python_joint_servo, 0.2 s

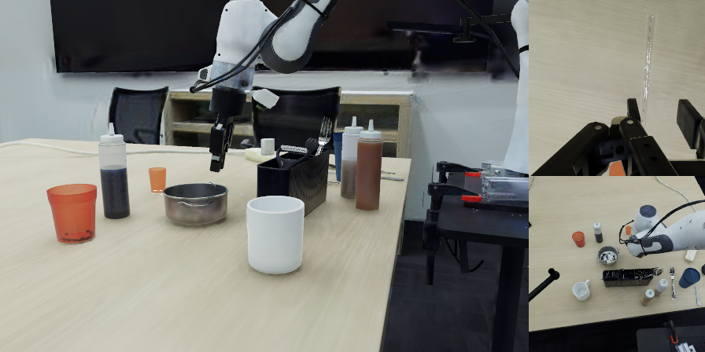R joints 20 41 4 -102 -7 154 10, 636 286 69, 16 6 -98, -31 95 1, 35. Camera 144 1145 257, 40 -89 -21, -91 -41 0
arm.servo_j([0.347, 0.720, 0.077, -1.788, -0.129, 2.690, 0.177])
arm.gripper.move(0.035)

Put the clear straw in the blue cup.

arm.servo_j([0.348, 0.726, 0.075, -1.778, -0.132, 2.683, 0.179])
